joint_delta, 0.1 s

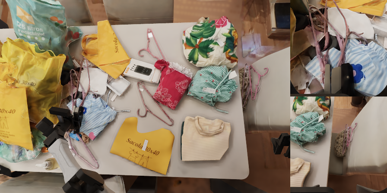R joints 1 74 72 -43 0 -1, 336 -296 223, 71 1 -70, 3 -100 1, 74. L joints 47 141 121 -37 40 44, 451 658 50, 75 -14 -65, -17 -99 2, 58. Camera 319 195 1057, 24 8 -97, 1 -100 -8

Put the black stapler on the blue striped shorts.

L500452504494498502486
